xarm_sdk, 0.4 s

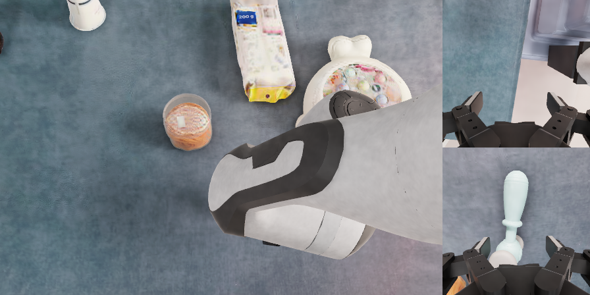R 409 -117 47, 5 24 -97, -98 21 0, 74. L 325 256 315, -3 1 -100, -100 -1 3, 85. Camera 129 -6 879, 43 -6 -90, -15 -99 0
right.set_servo_cartesian([408.6, -116.5, 47.3, 179.9, 14.0, -102.0])
right.set_gripper_position(741)
left.set_servo_cartesian([325.1, 255.7, 315.4, 178.2, 0.6, -89.2])
left.set_gripper_position(850)

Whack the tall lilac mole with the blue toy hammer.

right.set_servo_cartesian([415.3, -104.7, 46.5, 179.6, 13.9, -106.7])
right.set_gripper_position(516)
